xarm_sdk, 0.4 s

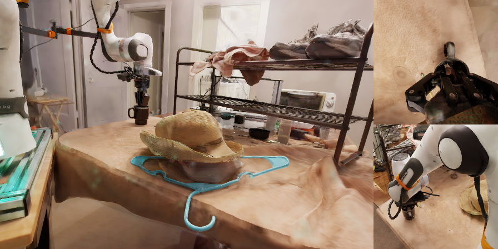R 450 290 69, 0 0 -100, -10 100 0, 20. Camera 188 -662 245, 47 85 -23, 88 -46 7
arm.set_servo_cartesian([450.0, 289.6, 68.7, 179.9, 0.1, -174.4])
arm.set_gripper_position(188)

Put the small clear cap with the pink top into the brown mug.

arm.set_servo_cartesian([450.0, 289.6, 68.7, 179.8, 0.1, -174.3])
arm.set_gripper_position(332)
